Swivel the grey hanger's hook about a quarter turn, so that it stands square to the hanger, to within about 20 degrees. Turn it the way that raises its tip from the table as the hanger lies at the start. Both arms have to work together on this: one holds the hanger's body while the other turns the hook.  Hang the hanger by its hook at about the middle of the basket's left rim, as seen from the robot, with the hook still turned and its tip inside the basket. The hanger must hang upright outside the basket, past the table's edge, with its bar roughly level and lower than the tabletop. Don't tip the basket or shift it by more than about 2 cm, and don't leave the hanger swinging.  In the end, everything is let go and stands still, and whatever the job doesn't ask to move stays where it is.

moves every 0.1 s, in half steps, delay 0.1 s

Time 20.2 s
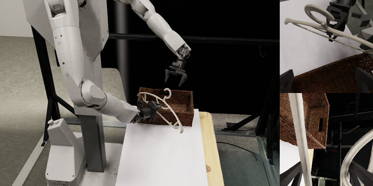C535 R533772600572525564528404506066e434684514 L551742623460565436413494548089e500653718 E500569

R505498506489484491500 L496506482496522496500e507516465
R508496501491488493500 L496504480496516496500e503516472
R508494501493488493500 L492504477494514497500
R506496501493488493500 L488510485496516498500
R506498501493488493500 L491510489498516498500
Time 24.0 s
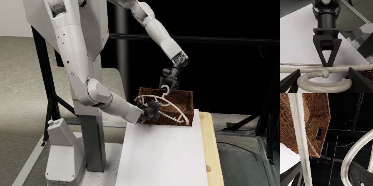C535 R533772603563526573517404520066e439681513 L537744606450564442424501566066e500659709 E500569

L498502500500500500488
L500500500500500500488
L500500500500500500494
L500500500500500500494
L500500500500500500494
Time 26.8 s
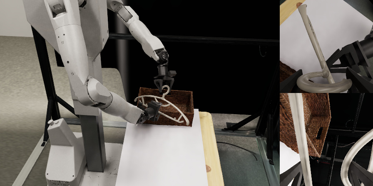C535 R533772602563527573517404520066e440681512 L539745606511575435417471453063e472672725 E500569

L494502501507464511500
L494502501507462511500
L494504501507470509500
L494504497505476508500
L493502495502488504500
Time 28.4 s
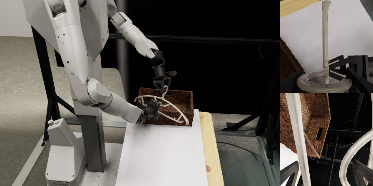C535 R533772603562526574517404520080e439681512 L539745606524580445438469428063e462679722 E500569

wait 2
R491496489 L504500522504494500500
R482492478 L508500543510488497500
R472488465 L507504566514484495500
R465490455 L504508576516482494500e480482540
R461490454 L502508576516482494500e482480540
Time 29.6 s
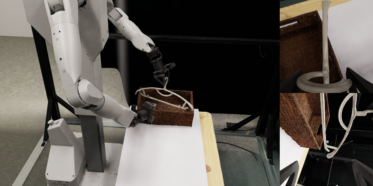C535 R522767589562527573517404520080e432674500 L543746635541587472456492410063e455674734 E500569

R482496486 L506500562510486495500e491482527
R481492488 L510500575511484493500e489478533
R485494491 L508502559510488495500
R491500491 L506504560510488497500
R496500496 L504502562510488497500
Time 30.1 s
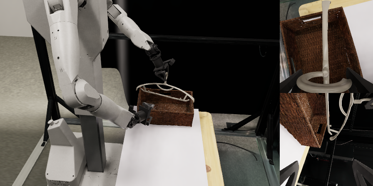C535 R520765586562526573517404520080e430673497 L545746649547587484466501406063e453671740 E500569

R496500500 L507500574510486495500
R496500500 L506502560508490495500
R496500500 L506504560508492497500
L507502566508490497500
L510502579510488495500
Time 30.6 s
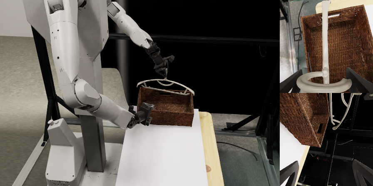C535 R520766586563526573517404520080e430672497 L547746663551586493474507404063e450668744 E500569

L506502562508490495500e477494514
L506504560508492497500e477496510
L502508564508490497500
L502510574510490499500
L500508560508492499500
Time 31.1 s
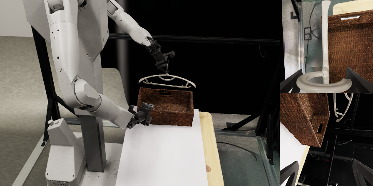C535 R520765586563526573517404520080e429672497 L548746678553584503482514403063e446666747 E500569

L507526554508492497500
L509546549508492495500e482518486
L507558550508490497500e482526480
L494572521504494500500
L489580495
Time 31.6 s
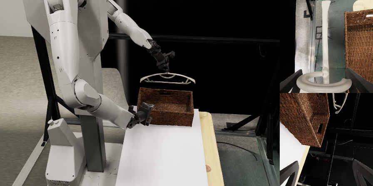C535 R520765586563526573517404520080e429672497 L551755692556582513490522403063e443667746 E500569

L492582483500500500500
L498556484
L505546489e496532462
L505548487500500500500e496532462
L502552498
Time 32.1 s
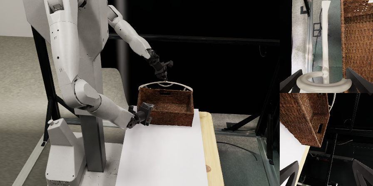C535 R520765586563526573517404520080e429672497 L550768689555582513489522403063e443673740 E500569

L493550491
L495540486500500500500
L501520494
L505514493
L504514496
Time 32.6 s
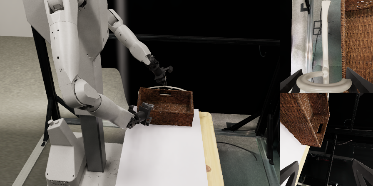C535 R520765586563526573517404520080e429672497 L549778688554583514490523403063e443678734 E500569

L504516498
L502516496
L499518494
L501518494
L501516494
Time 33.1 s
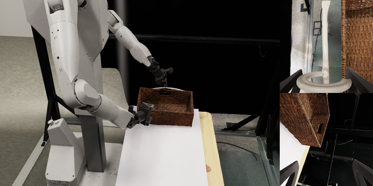C535 R520765586563526573517404520080e429672497 L550781688555582515490523403063e444679732 E500569

L502508496
L502502496
hold
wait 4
L499512488
L498524480
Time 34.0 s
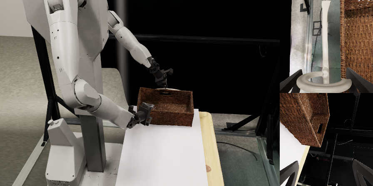C535 R520765586563526573517404520080e429672497 L550783688555582514490523403063e444680731 E500569

L496536480
L496538484496502500500
L499526494
L502520502
L502520502498498500500
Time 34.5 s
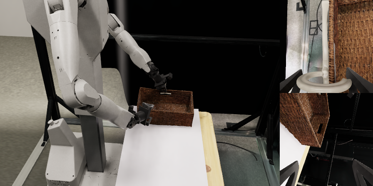C535 R520765586563526573517404520080e429672497 L549790684555582512489522403063e445683726 E500569

L502520504496498500500
L500518496
L500512498
L500510500494500501500
L500512498490500501500
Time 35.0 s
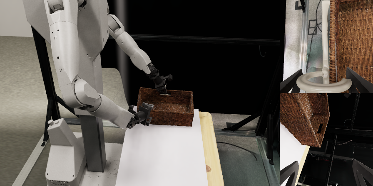C535 R520765586563526573517404520080e429672497 L550794684555583511490519402063e446683724 E500569

L500514502488500501500
L500512504492500503500
L500506504
hold
hold
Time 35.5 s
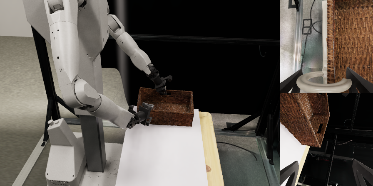C535 R520765586563526573517404520080e429672497 L549797684554584505489513402063e446683724 E500569

hold
hold
L500500500500498500523
L498500500500500500523
L498500500500500500516
hold
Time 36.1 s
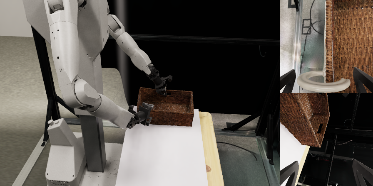C535 R520765586563526573517404520080e429672497 L549797684554584505489513401084e446683724 E500569

hold
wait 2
L494486501
L486474499
L470454497
L456444504
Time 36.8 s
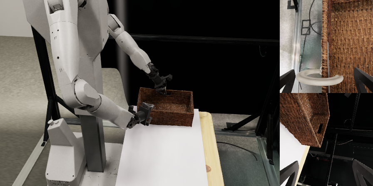C535 R520765586563526573517404520080e429672497 L548792682555584505489512401084e444682727 E500569

L450438503
L450440503
L460452502
L470462503
L482482504
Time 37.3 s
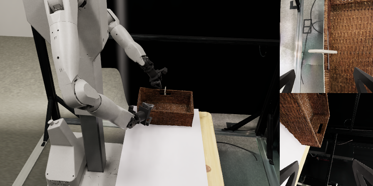C535 R520765586563526573517404520080e429672497 L538779682555584504489512401084e437677737 E500569

L490494505e486500501
L498500504e490504497
L496502500
L495504494
L495502494
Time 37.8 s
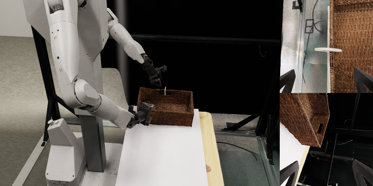C535 R520765586563526573517404520080e429672497 L538777684555583506490513401084e435676738 E500569

L498502496
hold
hold
hold
hold
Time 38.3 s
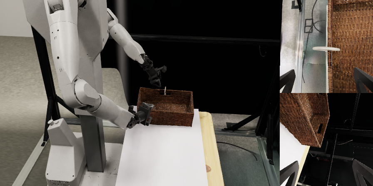C535 R520765586563526573517404520080e429672497 L538777683555584505490513401084e435676738 E500569

hold
hold
hold
hold
hold
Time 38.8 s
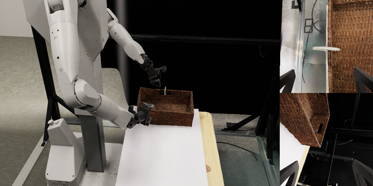C535 R520765586563526573517404520080e429672497 L538777683554584505490513401084e435676738 E500569

hold
hold
hold
hold
hold
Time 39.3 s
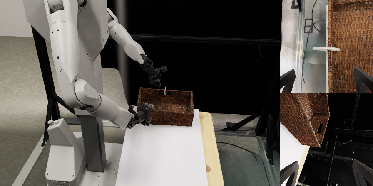C535 R520765586563526573517404520080e429672497 L538777683554584505490513401084e435676738 E500569

done
